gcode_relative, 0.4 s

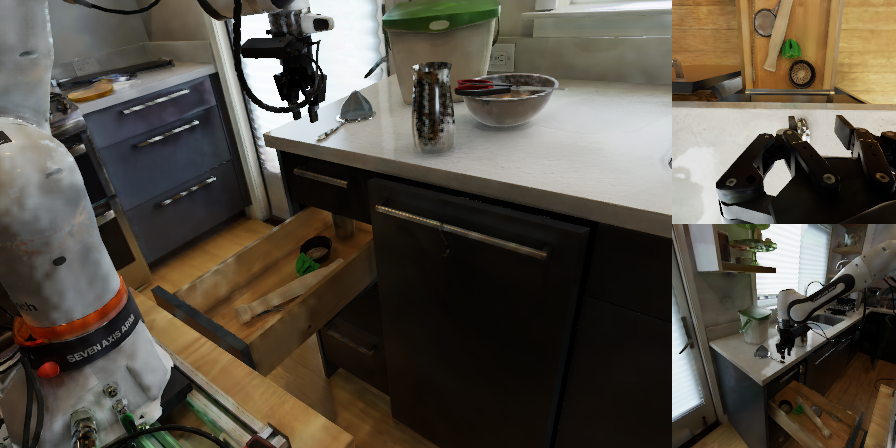R 589 161 64, -2 0 -100, -2 100 0, 48. Camera -87 -564 360, 61 61 -51, 65 -75 -13

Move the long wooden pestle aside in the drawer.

G91 G1 X-46.3 Y-3.9 Z-8.1 A0.1 B-0.2 C-3.5 S48.2
